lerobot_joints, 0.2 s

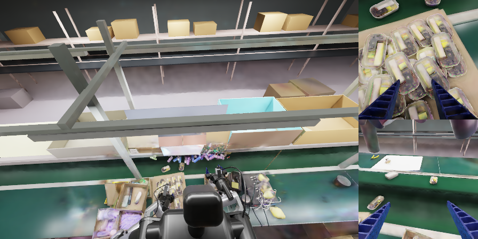R joints 10 -20 6 -135 -9 39 -82, 441 -214 236, 95 16 -26, 17 -99 1, 103. L joints 1 46 -41 -128 -4 58 42, 315 168 46, 64 -16 -75, -26 -97 -1, 60. Camera -73 49 1337, 70 -1 -71, -4 -100 -3
{"right_j1.pos": 10.0, "right_j2.pos": -19.8, "right_j3.pos": 5.9, "right_j4.pos": -134.6, "right_j5.pos": -9.4, "right_j6.pos": 39.3, "right_j7.pos": -81.6, "right_grip.pos": 100, "left_j1.pos": 1.1, "left_j2.pos": 46.0, "left_j3.pos": -40.6, "left_j4.pos": -127.5, "left_j5.pos": -4.0, "left_j6.pos": 57.8, "left_j7.pos": 42.3, "left_grip.pos": 58}

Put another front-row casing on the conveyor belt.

{"right_j1.pos": 10.0, "right_j2.pos": -19.8, "right_j3.pos": 5.9, "right_j4.pos": -134.6, "right_j5.pos": -9.4, "right_j6.pos": 39.3, "right_j7.pos": -81.6, "right_grip.pos": 100, "left_j1.pos": 15.0, "left_j2.pos": 52.4, "left_j3.pos": -39.4, "left_j4.pos": -133.8, "left_j5.pos": -11.9, "left_j6.pos": 51.0, "left_j7.pos": 38.4, "left_grip.pos": 58}
